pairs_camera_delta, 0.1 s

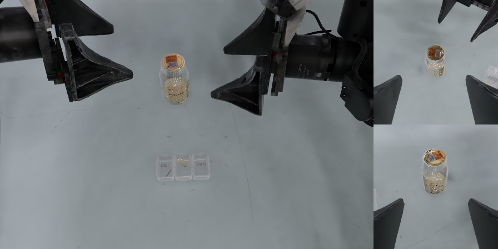R 59 -86 454, -94 -14 30, 27 -85 45, 85. L -99 -105 400, 90 -22 39, 39 81 -44, 84. Camera 459, -3 -48 -88

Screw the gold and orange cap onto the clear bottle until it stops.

done
